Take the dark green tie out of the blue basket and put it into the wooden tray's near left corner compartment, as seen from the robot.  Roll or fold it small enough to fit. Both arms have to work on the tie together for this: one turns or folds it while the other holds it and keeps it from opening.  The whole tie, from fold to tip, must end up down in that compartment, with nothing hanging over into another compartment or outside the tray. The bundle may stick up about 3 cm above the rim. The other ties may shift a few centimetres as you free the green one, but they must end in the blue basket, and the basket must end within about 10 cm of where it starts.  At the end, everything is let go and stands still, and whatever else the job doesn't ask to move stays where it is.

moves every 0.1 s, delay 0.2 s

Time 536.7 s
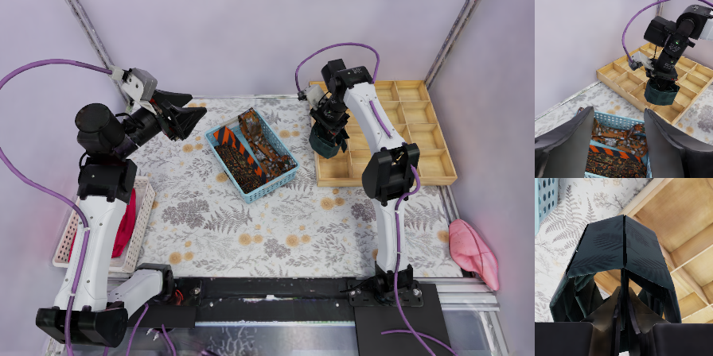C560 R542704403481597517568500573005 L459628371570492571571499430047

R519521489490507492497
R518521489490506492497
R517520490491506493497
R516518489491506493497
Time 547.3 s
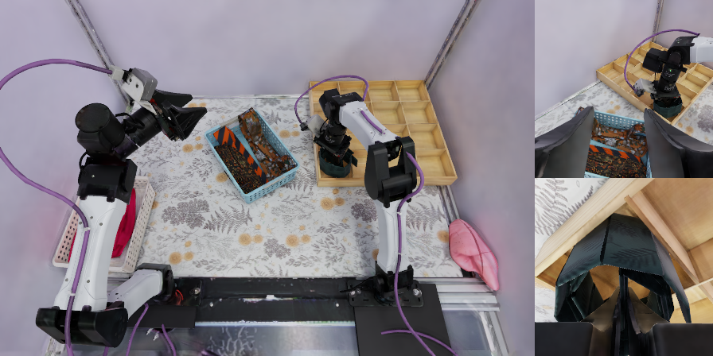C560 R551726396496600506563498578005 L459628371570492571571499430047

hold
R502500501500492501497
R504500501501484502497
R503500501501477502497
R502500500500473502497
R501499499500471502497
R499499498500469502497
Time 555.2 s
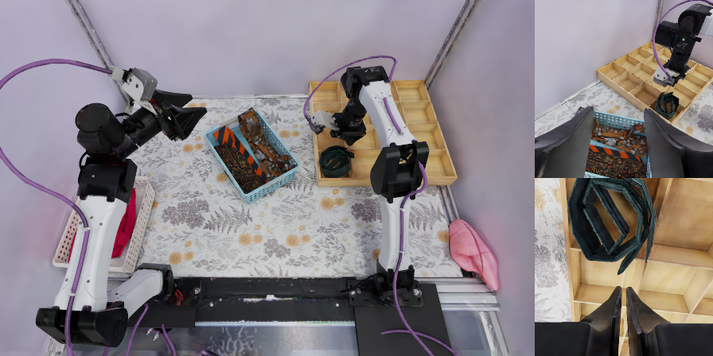C560 R558707399481598495486502599006 L459628371570492571571499430047

R504510498493515502500
R500510498494508502500
R499510499495505501500
R499510500495503501500
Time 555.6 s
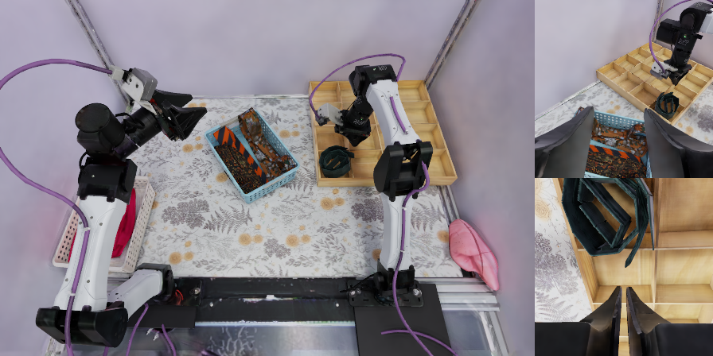C560 R561707399478597496505506600006 L459628371570492571571499430047

R500510500496502501500
R500509500496502501500
R501506498497501501500
R501501498
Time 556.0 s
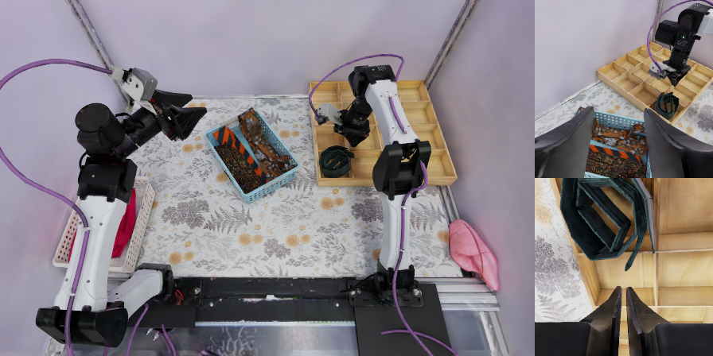C560 R560709399477597494508508599006 L459628371570492571571499430047

R502498497
R501498497
R501498497
R500498497
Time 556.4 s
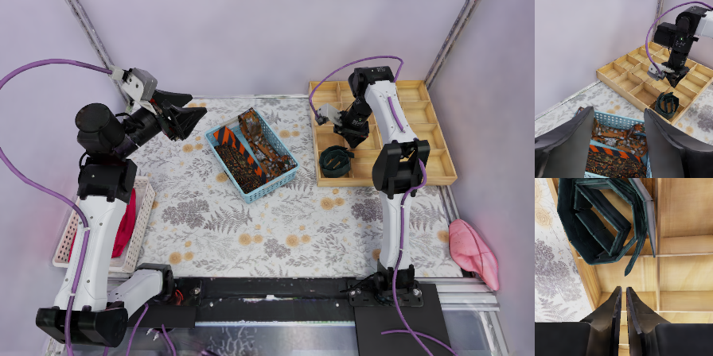C560 R560710400476597493509509599006 L459628371570492571571499430047

R500498497
R500498497
R500498497
R500498497
R500498497
R500498497
R500498497
R500498497
R500498497
R500498497
R500499497
R500499496
R500499496
R506504499502495504495
R511509502505490509495
R515513506508486514500
R517512519515484517500
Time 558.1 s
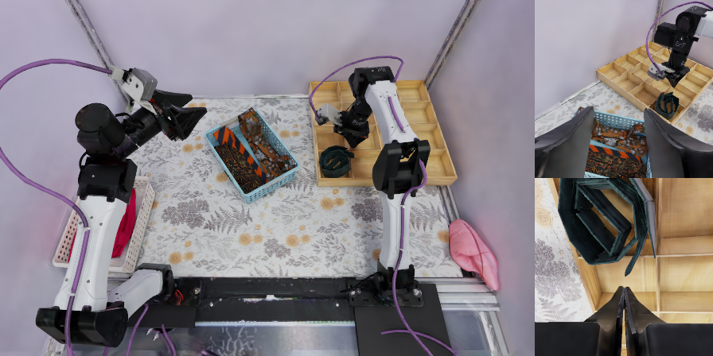C560 R560711398475596491507511599001 L459628371570492571571499430047

R513513530521482519500
R508515536524481519500
R501518536523485514500
R497519535521489509500
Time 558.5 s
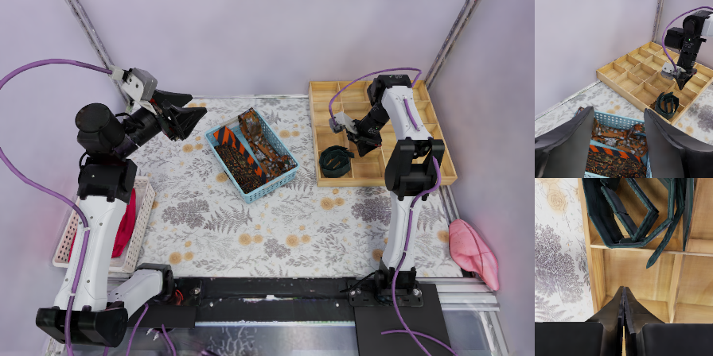C560 R567715394462592485495514599000 L459628371570492571571499430047

R494520532518493505500
R493518530517496503500
R492513527516497502500
R491509524516498501500
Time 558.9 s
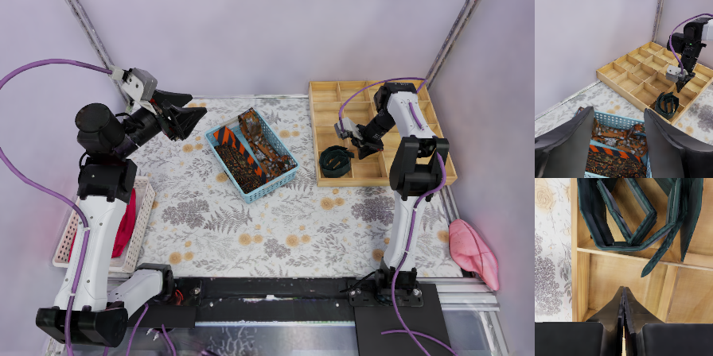C560 R568721395455588486486508599000 L459628371570492571571499430047

R490503523516498501500
R489500521516498501500
R487499521515499501500
R487501519514499501500
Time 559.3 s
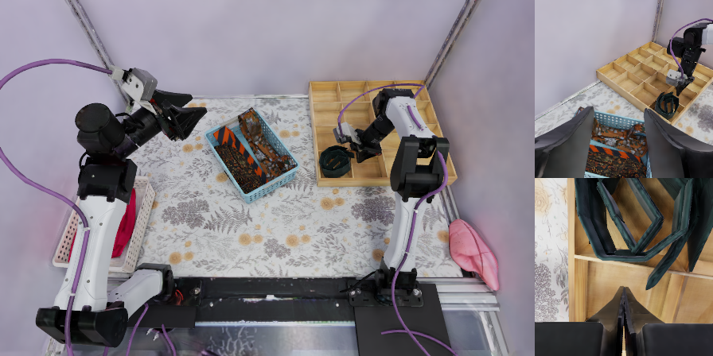C560 R567724394455588487485507599000 L459628371570492571571499430047

R490502521513499501500
R490503521513500501500
R491503520513500501500
R490504519512500501500
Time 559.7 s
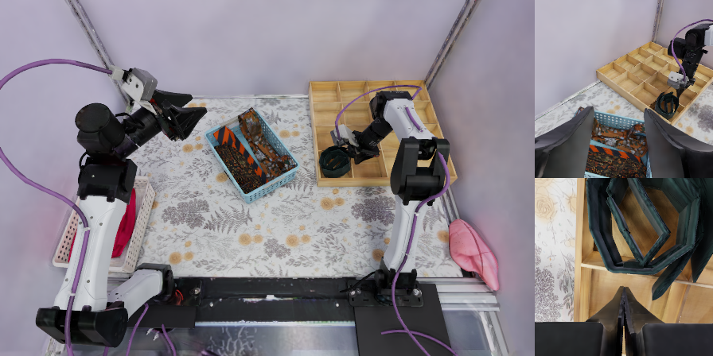C560 R565724393455588488484505599000 L459628371570492571571499430047

R490504520513500501500
R492504523513500501500
R493504523512501501500
R494502525512501501500
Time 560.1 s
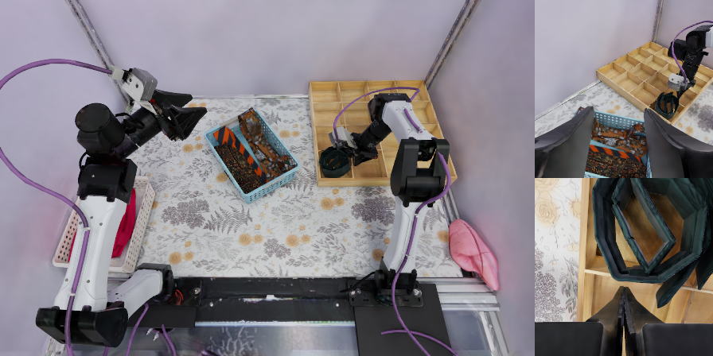C560 R564725391455588488484505599000 L459628371570492571571499430047

R494501525512500501500
R494501524512500501500
R494502524512500501500
R495501523512500501500
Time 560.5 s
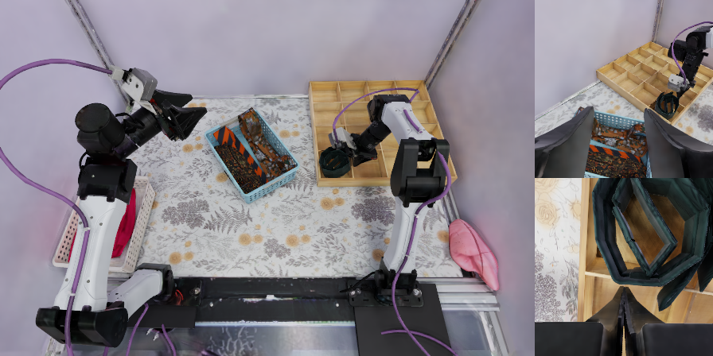C560 R564725391455589489484505599000 L459628371570492571571499430047

R497501521511500501500
R499500519509500501500
R500499516507500501500
R500500512505500500500
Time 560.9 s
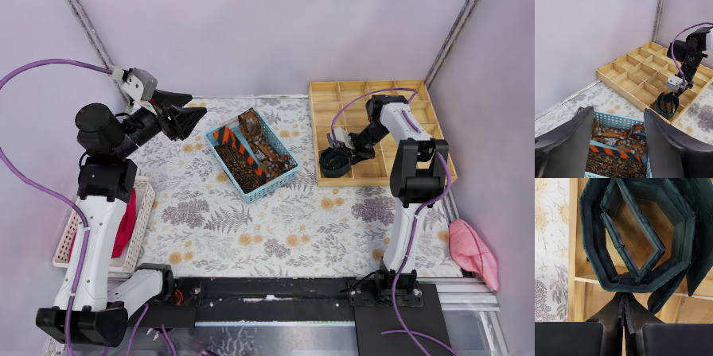C560 R562726394454589493484500599000 L459628371570492571571499430047

R501500508503500500500
R501500505
R501500502
hold
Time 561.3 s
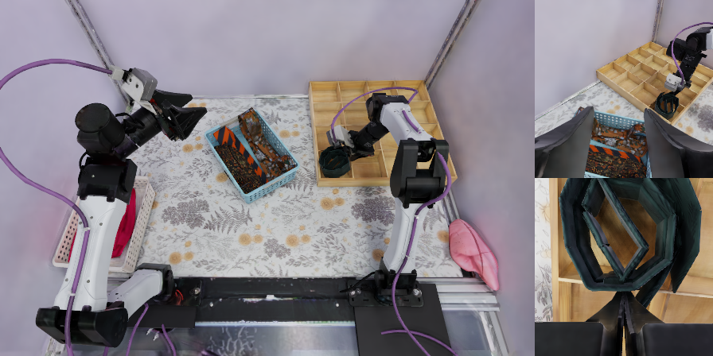C560 R562726397454589497484495599000 L459628371570492571571499430047

hold
R509499500
R516497500501500500500
R521496502
R526495502
R522495506
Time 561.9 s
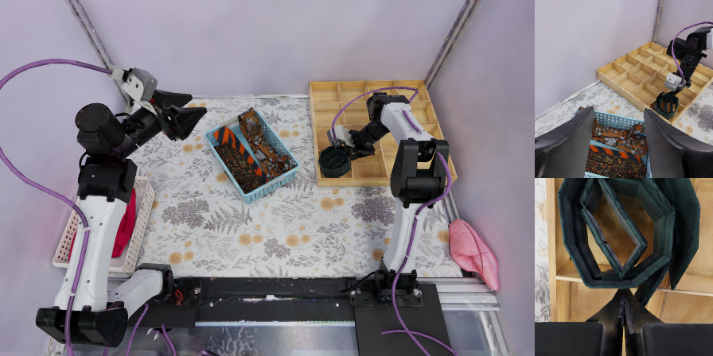C560 R563725397454589498484494599000 L459628371570492571571499430047

R516498509
R508505512497498500500
R504512512495498500500
R504516505493499500500
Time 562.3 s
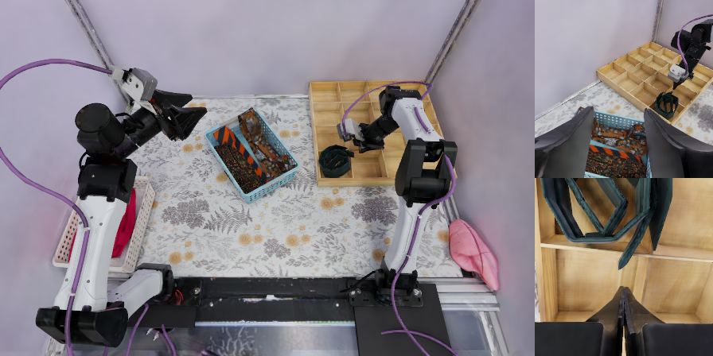C560 R569720402454589504485488598000 L459628371570492571571499430047

R501515502493499500500
R498512500494499500500
R495512498494499500500
R492513496494499500500
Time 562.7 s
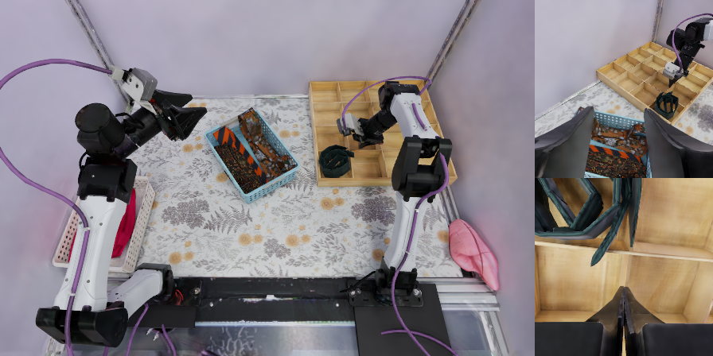C560 R569721407454589504485488598000 L459628371570492571571499430047

R492514493494499500500
R489514493494499500500
R489514493494500500500
R489514493494501500500
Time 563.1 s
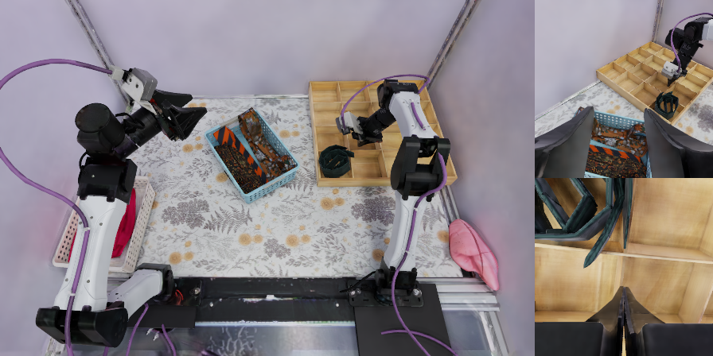C560 R568721408454589504484488598000 L459628371570492571571499430047

R492514493494501500500
R495514493494501500500
R498514493495500500500
R499514493495500500500
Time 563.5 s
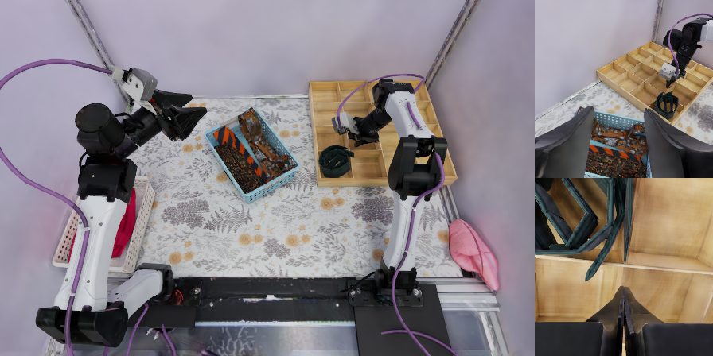C560 R566721408454589503484489598000 L459628371570492571571499430047

R499514494495500500500
R499514493495500500500
R499514494495500500500
R499512495496500500500
R499509497497500500500
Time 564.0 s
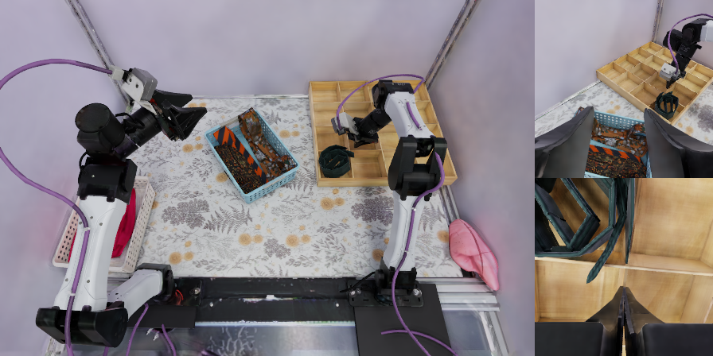C560 R565722407454589502484490598000 L459628371570492571571499430047

R499504499
hold
R499498501
R500498501
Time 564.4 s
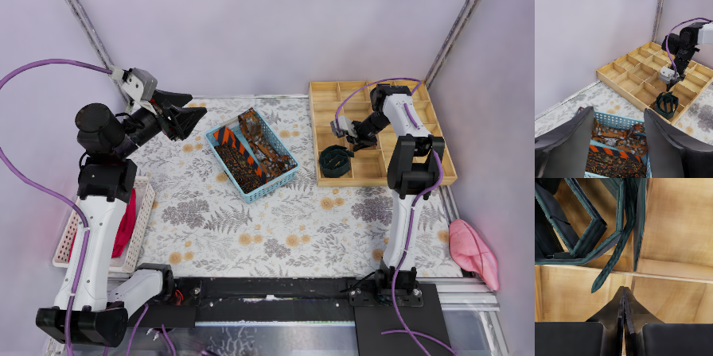C560 R565725406453589499484493599000 L459628371570492571571499430047

R500498501
R501498501
R501498501
R501498501
R501499501
R500499501
R501499501
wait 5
R499499498
R498499495
R498499495
R497497492
R496493492
R496491493
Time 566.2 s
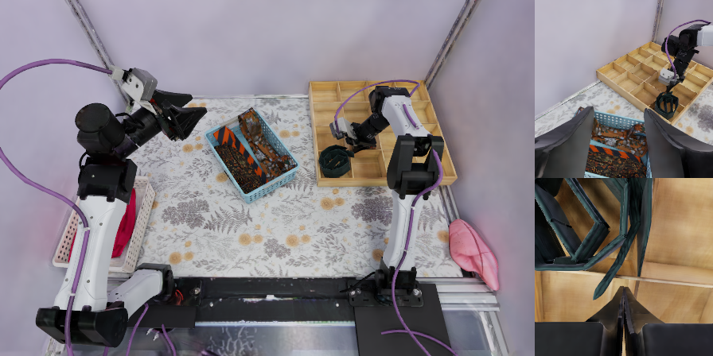C560 R565727405453588498484494599000 L459628371570492571571499430047

R495488493
R494487494503500500500
R494488492
R493489492
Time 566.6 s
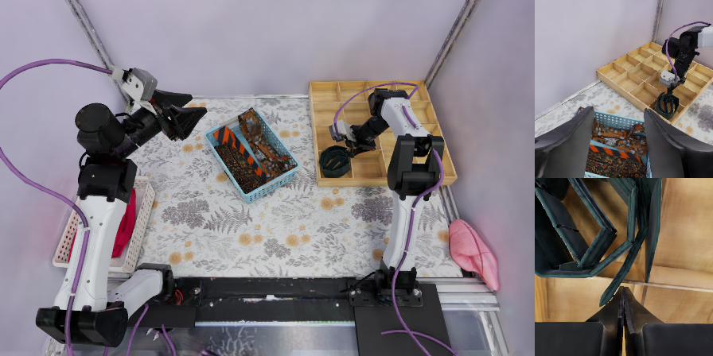C560 R565728403453588497484495599000 L459628371570492571571499430047

R494489493
R494490493
R494490492
R493490492
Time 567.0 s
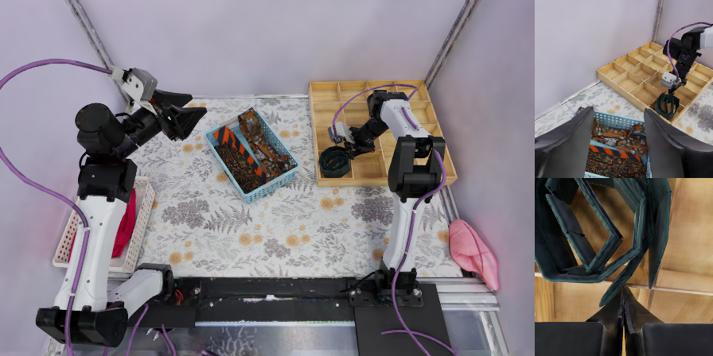C560 R563727401454589497484495599000 L459628371570492571571499430047

R493491492
R493492492
R494495493
R494497494
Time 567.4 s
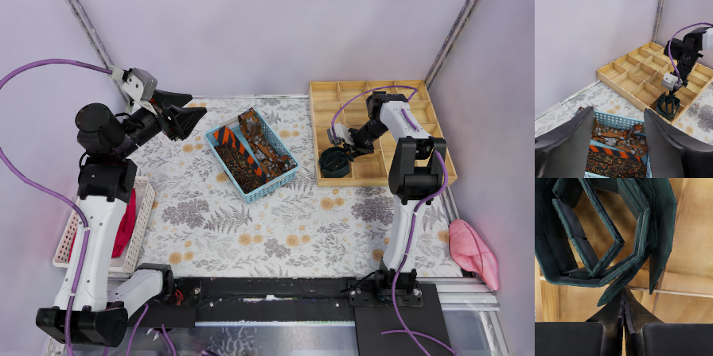C560 R563727400454589498484494599000 L459628371570492571571499430047

R494497495
R495497495
R495497494
R495497494
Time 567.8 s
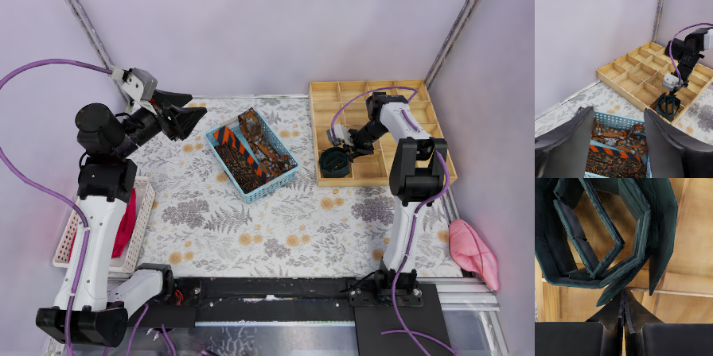C560 R562727400454589499485493599000 L459628371570492571571499430047

R495497494
R495497494
R495497495
R495497495
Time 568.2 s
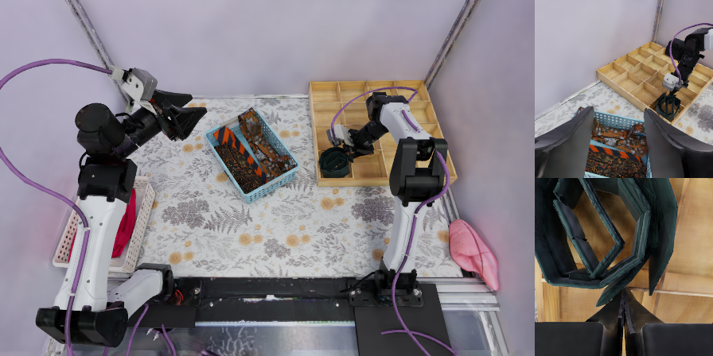C560 R562727400454589500485492599000 L459628371570492571571499430047

R496498496
R499498498
R502498499
R503498500
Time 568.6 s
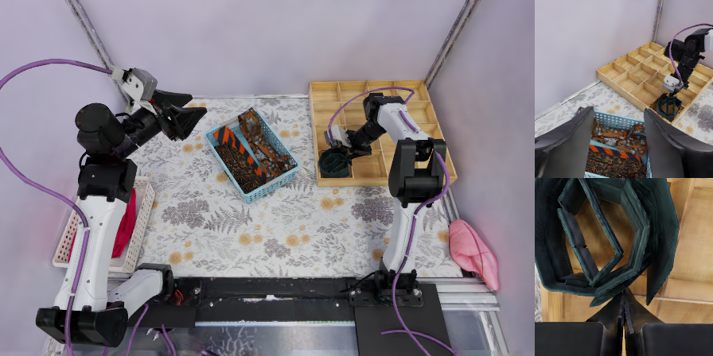C560 R560727398454589499483493598000 L459628371570492571571499430047

R503498500
R503498500
R502498500
R502498501
R502498501
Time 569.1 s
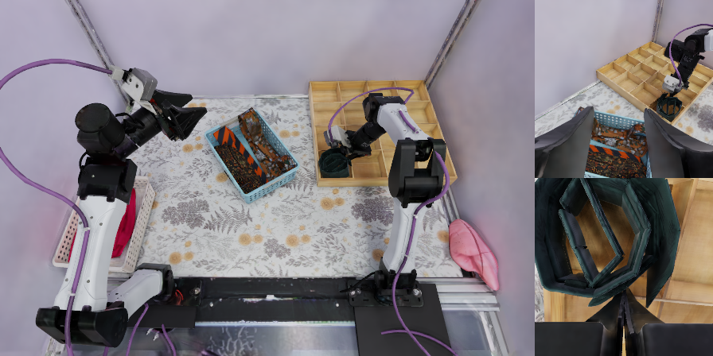C560 R560727398454589498483493598000 L459628371570492571571499430047

R502498502
R502499502
R502499502
R501499502
R501499502
R500499502
R500499502
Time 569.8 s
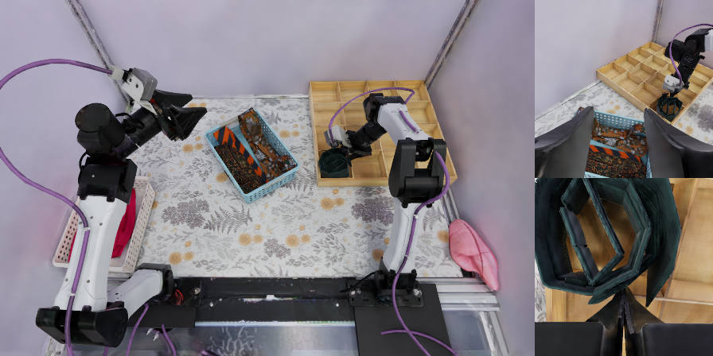C560 R561726398453588498484494599000 L459628371570492571571499430047

hold
R502499502
R504499502
R505499502
R506498502
R507498502
R508497501
R509497501
R509498500
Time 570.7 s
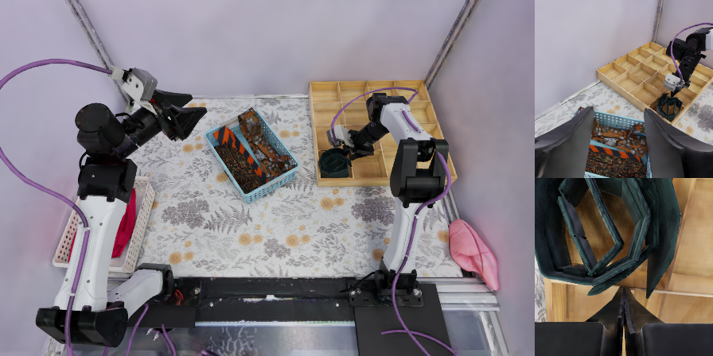C560 R562726398453588499485494599000 L459628371570492571571499430047

R508498500
R504499500
hold
hold
